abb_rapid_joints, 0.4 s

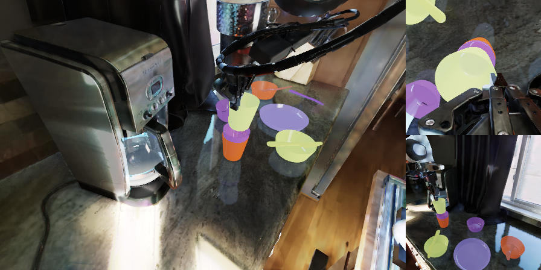R joints 11 -5 9 -124 -9 118 30, 496 147 204, 1 -14 -99, 11 98 -14, 3. Camera 286 526 446, 49 -61 -62, -76 -65 3
MoveAbsJ [10.9,-4.6,9.0,-123.5,-9.2,118.1,30.1], vmax, fine, tool0;
g_MoveTo 2.8;

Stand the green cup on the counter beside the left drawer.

MoveAbsJ [10.8,-5.0,8.9,-122.7,-7.0,115.9,27.5], vmax, fine, tool0;
g_MoveTo 0.2;
